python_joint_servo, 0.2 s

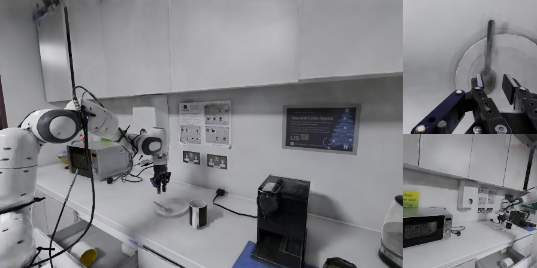R joints -10 9 10 -112 -1 121 89, 596 -1 111, 0 1 -100, 100 2 0, 32. Camera -100 -776 551, 80 58 -13, 58 -81 -2
arm.servo_j([-0.168, 0.161, 0.171, -1.946, -0.019, 2.115, 1.556])
arm.gripper.move(0.032)

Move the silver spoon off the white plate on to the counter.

arm.servo_j([-0.170, 0.182, 0.170, -1.928, -0.026, 2.113, 1.563])
arm.gripper.move(0.031)
